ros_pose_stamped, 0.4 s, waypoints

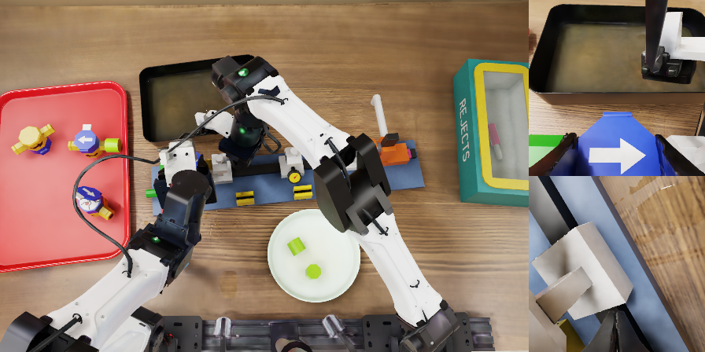R 338 90 34, -30 22 -93, 83 -41 -37, 2. L 316 175 107, 85 6 -52, 11 -99 8, 45. Camera 24 35 906, 31 0 -95, -1 -100 0
right_pose: {position: {x: 0.3377, y: 0.0901, z: 0.0344}, orientation: {x: -0.837, y: -0.513, z: 0.073, w: 0.176}}
right_gripper: {position: 0.0019}
left_pose: {position: {x: 0.3161, y: 0.1748, z: 0.1069}, orientation: {x: 0.868, y: 0.069, z: 0.492, w: 0.006}}
left_gripper: {position: 0.0446}

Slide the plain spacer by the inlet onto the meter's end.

right_pose: {position: {x: 0.3454, y: 0.0821, z: 0.0301}, orientation: {x: -0.837, y: -0.513, z: 0.061, w: 0.182}}
right_gripper: {position: 0.0013}
left_gripper: {position: 0.0332}
